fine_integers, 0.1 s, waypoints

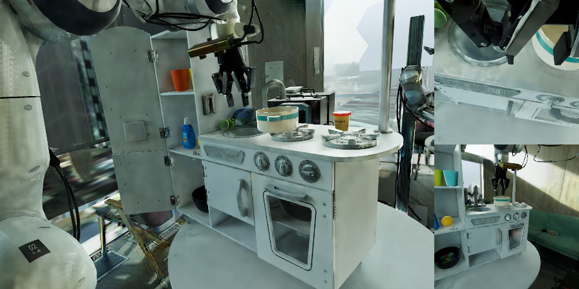R 602 58 119, 9 -5 -99, -4 -100 4, 50. Camera -65 -387 204, 75 61 -24, 60 -79 -10
60224,5829,11884,30934,-627,1476,5019

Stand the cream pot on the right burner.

67163,3825,12305,30808,-1614,1820,5081
